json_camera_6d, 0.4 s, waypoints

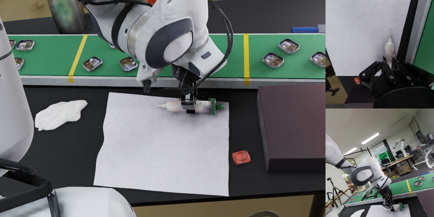R 69 -9 951, 10 64 76, 12 -77 63, 26. Camera 748, -11 -64 -76
{"arm": {"position": [0.069, -0.009, 0.951], "rotation": [-0.987, -0.031, 0.155, 0.123, -0.768, 0.629], "gripper": 0.026}}

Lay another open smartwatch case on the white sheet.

{"arm": {"position": [0.069, -0.012, 0.944], "rotation": [-0.987, -0.031, 0.157, 0.124, -0.768, 0.629], "gripper": 0.041}}
